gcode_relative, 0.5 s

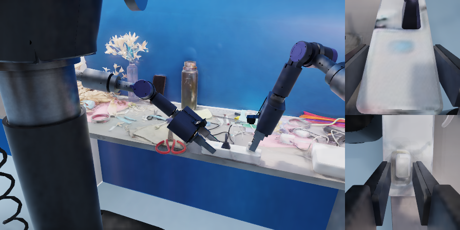R 325 -428 62, 1 26 -96, 100 -4 0, 19. L 338 -297 28, -2 -83 -55, -100 3 -1, 54. Camera -386 -418 426, 87 33 -36, 36 -93 0

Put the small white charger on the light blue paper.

T1 G91 G1 X0.5 Y1.7 Z27.0 A0.0 B0.0 C0.0 S3.2
T2 G91 G1 X-2.0 Y-0.5 Z0.5 A-0.3 B-0.5 C-0.5 S35.3
